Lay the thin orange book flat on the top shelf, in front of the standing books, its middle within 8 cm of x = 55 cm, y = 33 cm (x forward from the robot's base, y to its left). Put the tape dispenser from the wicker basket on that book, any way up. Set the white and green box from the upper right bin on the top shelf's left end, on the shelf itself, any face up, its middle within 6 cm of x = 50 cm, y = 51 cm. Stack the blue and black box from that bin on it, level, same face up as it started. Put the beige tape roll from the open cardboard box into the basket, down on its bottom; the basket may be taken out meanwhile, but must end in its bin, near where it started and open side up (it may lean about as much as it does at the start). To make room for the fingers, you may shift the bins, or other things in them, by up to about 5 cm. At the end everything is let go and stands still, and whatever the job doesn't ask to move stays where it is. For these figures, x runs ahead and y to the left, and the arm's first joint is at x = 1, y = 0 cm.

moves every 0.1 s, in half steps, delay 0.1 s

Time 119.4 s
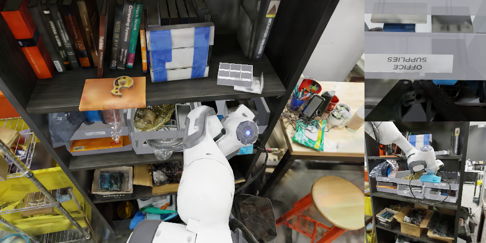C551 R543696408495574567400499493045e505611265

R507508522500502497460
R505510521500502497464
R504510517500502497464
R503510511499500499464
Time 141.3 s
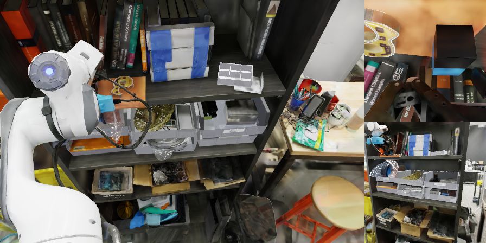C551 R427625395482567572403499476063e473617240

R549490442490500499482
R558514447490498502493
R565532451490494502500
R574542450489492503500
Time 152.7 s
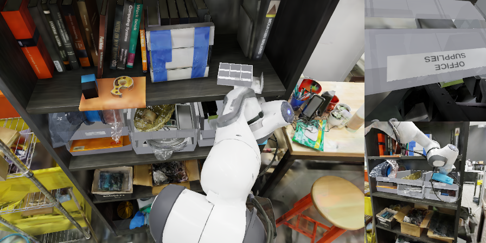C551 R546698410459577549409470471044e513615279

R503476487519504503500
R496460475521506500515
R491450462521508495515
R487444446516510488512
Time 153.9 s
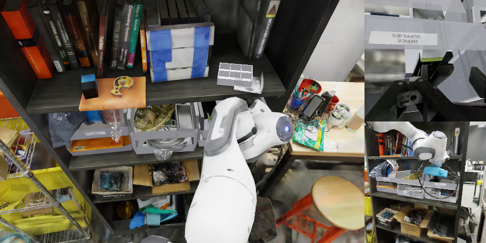C551 R543682397471572563405486472059e506610255

R513508503497506495500
R510506504498506496500
R507504504
R503502503
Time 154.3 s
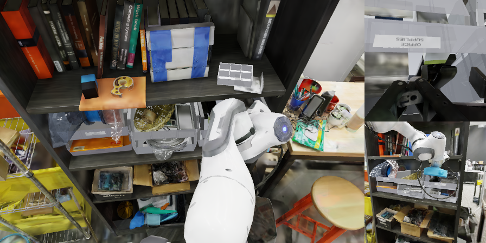C551 R544683397474573563404488475059e505610255

hold
hold
hold
R495524512
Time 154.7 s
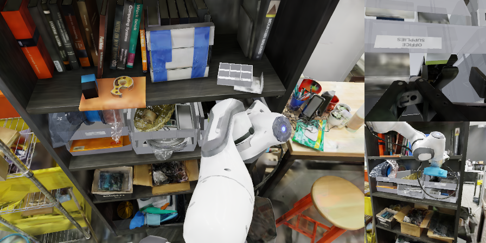C551 R545683397475574563404488475059e505610255

R486548522506502500500
R481554542513504498500
R477552559518504495500
R477542565519502490500
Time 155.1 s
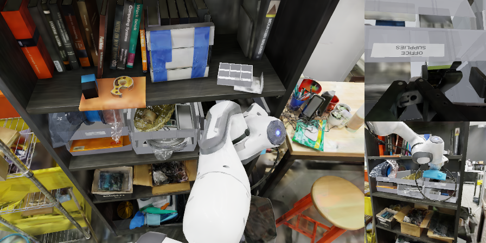C551 R544688400477572565403489478059e505610258

R480532565518502489500
R484524558513498488500
R489518552511496488500
R493512544505496488500
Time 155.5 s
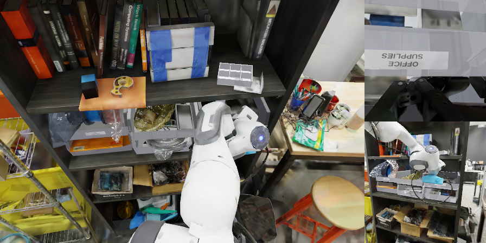C551 R541695407482569570402494480059e506611264

R495508541499496489500
R496508537495496490500
R498508533490496494500
R497508530488498495500
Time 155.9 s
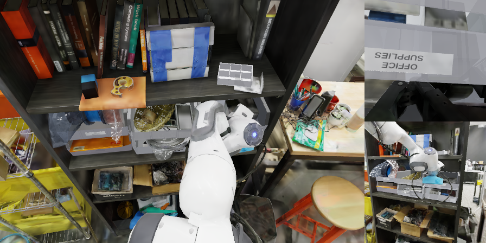C551 R540697410485571568402499479059e506611268

R497508527487498497500
R497508524484498497500
R497510521483498498500
R497512516482498500500
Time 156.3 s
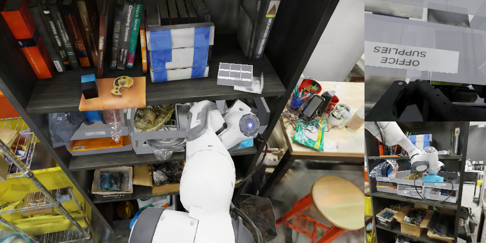C551 R540699412488577563402502479059e507612271

R494514510479496500500
R496510507485496502500
R498504509490498502500
R500500508495498503460
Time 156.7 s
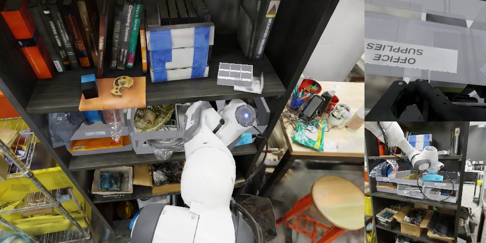C551 R540701413489582557402502479059e507613273

R500498508497498503460
R499498507497498503460
R499498507497498503460
R499498507497498503460
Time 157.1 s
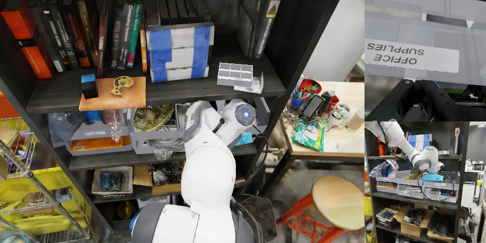C551 R540702413489582556402501479047e507613274

R499498507497498503460
R500498506
hold
hold
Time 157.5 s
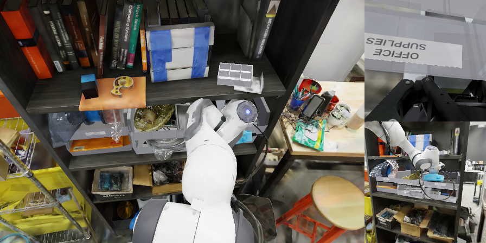C551 R539701414487583555403500478047e507613275

hold
R500496494504500501490
R498494490507500501490
R498490493514498502490
R498486493519498503490
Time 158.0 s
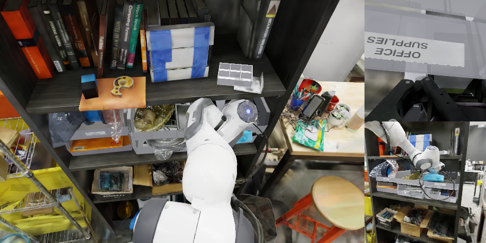C551 R539701414487582555402499478047e508613275

R500482494521498500490
R501482493521500500490
R500480497524502500490
R497478500526504501490
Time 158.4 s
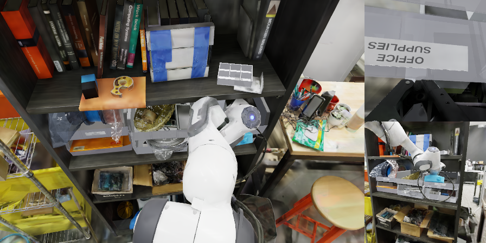C551 R540701415484579560403497478047e508613275

R497474500526504501490
R493472499524504503490
R491468498526506501490
R490464494526506501490
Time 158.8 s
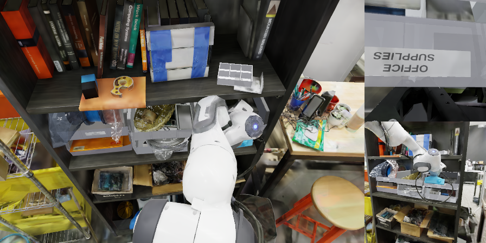C551 R540699416482572567402494480047e508613275

R491458486525506499490
R493454478527504497490
R496450472526502491490
R498448466523502489490
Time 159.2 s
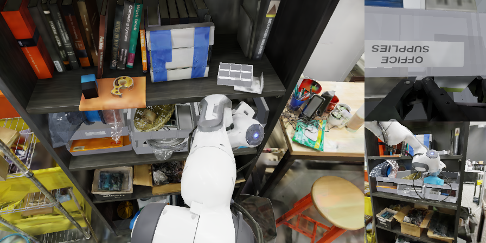C551 R540694418481562576402493481047e507612272

R498464466516502488490
R497482468509502490490
R495498469505502491490
R497508470501502493490
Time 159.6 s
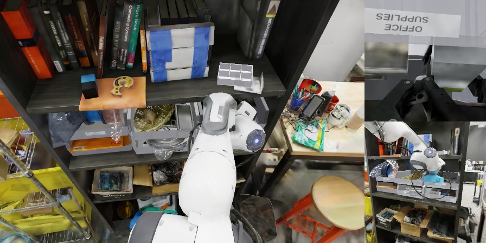C551 R540687417482556581402497481047e506612269

R497510473501504493490
R499510475501504493490
R497506476
R498500482
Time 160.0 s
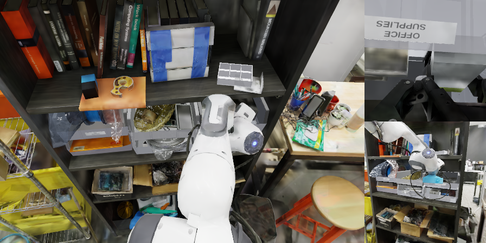C551 R540688415484557581402499482047e506611267

R501496490
R501496496
hold
R501504501
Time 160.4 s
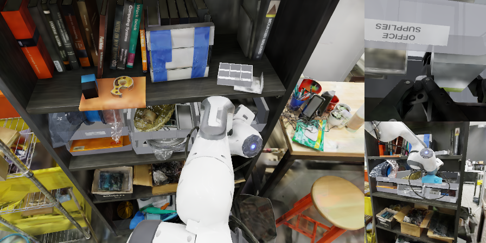C551 R539688413485556581402500482047e505611265

R501504501
R501504501
R501504501
R501504501
R501504501
R501504501
R501504501
R501504501
R501504501
R501504501
R501504501
R501504501
R501504501
R503480505501500501490
R502454510504500501490
R500426500
R497400489
R488394462
R482400439504502504490
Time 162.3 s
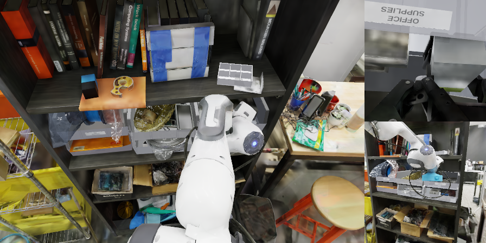C551 R540682413486556582402502482047e505611262

R474416415503500505490
R473440422502500507490
R454436408500498506490
R436426397499496504490
